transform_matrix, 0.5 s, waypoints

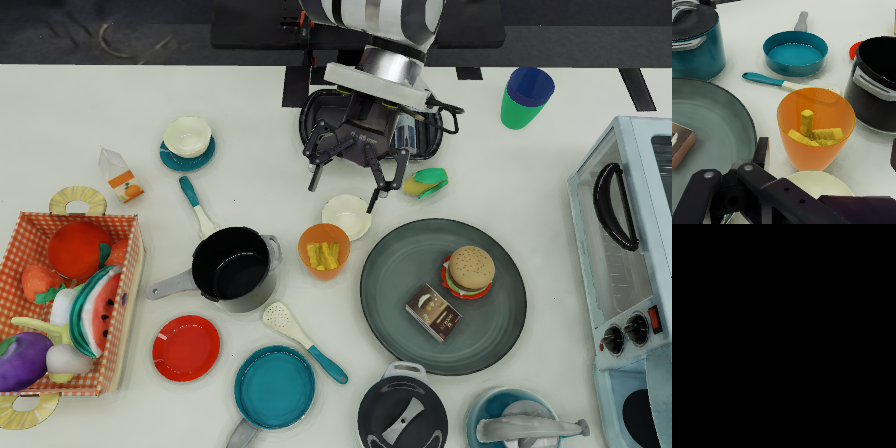R 612 -46 112, 79 -36 -50, -41 -91 1, 88. Camera 972 -54 749, -45 0 -89, 1 100 0
matrix: 0.464 -0.407 0.787 0.612 -0.197 -0.914 -0.356 -0.046 0.864 0.010 -0.504 0.112; gripper: 0.088

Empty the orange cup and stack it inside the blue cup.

matrix: 0.461 -0.415 0.784 0.676 -0.203 -0.910 -0.362 -0.070 0.864 0.008 -0.504 0.061
